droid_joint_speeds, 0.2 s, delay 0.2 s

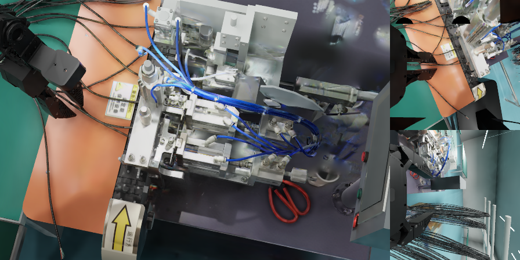R joints 74 -8 -4 -145 -6 -10 3, 271 -235 224, 96 13 -25, 13 -99 0, 108. L joints 75 117 27 -76 30 -17 -41, 386 403 28, 2 -29 -96, -99 12 -5, 17. Camera 164 41 1114, 25 13 -96, 46 -89 0

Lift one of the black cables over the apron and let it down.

[0.00, 0.00, 0.00, 0.00, 0.00, 0.00, 0.00, 0.00, 0.01, 0.01, 0.00, 0.01, 0.00, 0.00, -0.01, 0.89]
